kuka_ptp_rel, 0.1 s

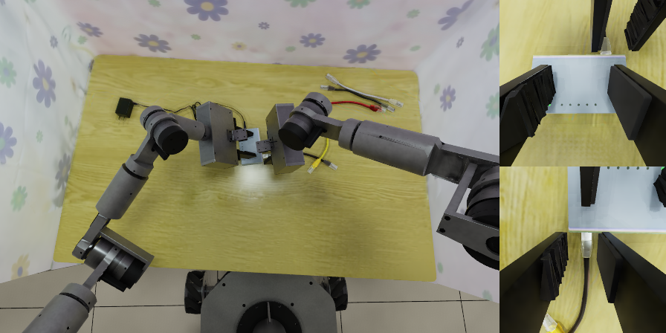R joints 23 105 -51 -34 -25 -51 134, 453 11 39, -3 21 -98, 99 12 0, 28. L joints 23 93 -79 -67 -41 82 41, 480 68 42, 6 -60 -80, -99 -10 0, 50. Camera 253 73 794, 22 -1 -98, -2 -100 1

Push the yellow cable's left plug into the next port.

R: PTP_REL {A1 0.78, A2 -0.56, A3 -2.49, A4 -2.05, A5 3.36, A6 2.20, A7 2.55}
R: GRIP(28.2)
L: GRIP(48.3)
